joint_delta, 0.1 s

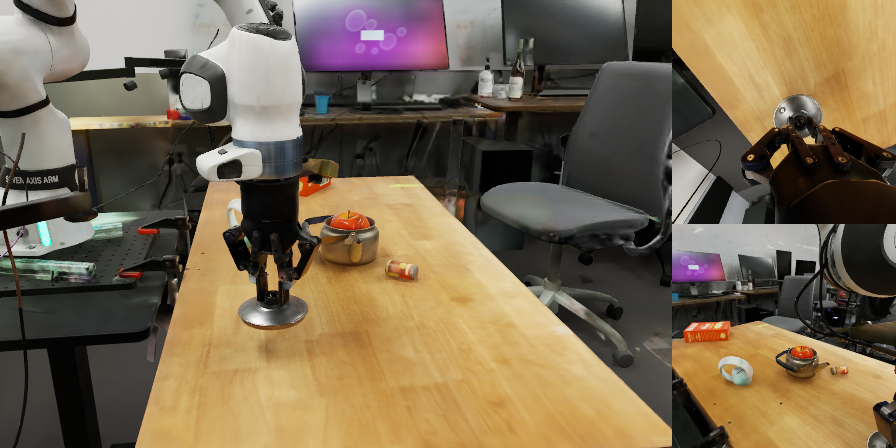R joints -22 21 -17 -131 12 152 68, 399 -349 83, 0 0 -100, 89 -47 0, 24. Camera 399 -1084 435, 11 94 -33, 99 -12 0

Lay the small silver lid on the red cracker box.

R505494500494497501502476
